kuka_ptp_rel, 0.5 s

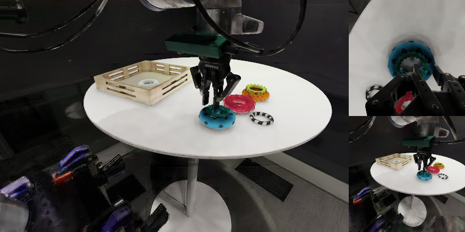R joints 0 9 -8 -135 0 145 -8, 511 -70 48, 0 1 -100, -1 100 1, 30. Camera 163 -321 262, 56 65 -52, 75 -67 -2

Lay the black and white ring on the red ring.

PTP_REL {A1 -4.18, A2 4.50, A3 -1.61, A4 12.13, A5 1.61, A6 -7.54, A7 -6.77}
GRIP(29.0)
